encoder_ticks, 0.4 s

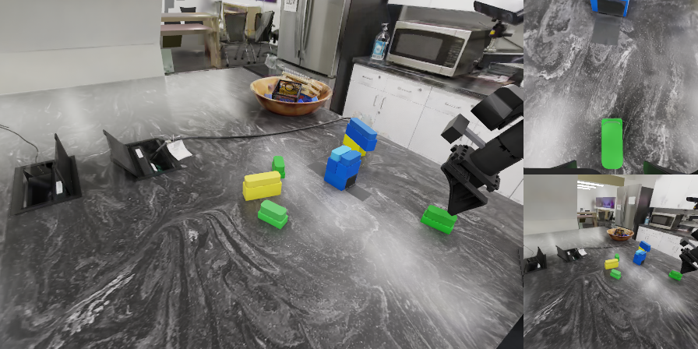R joints -23 56 40 -49 -8 -15, 180 -62 80, 45 -4 -89, -10 -99 -1, 74. Camera 298 563 454, 43 -69 -58, -83 -56 5
1792,2683,2509,1489,1959,1882,74

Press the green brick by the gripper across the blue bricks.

1773,2629,2487,1472,1950,1850,74
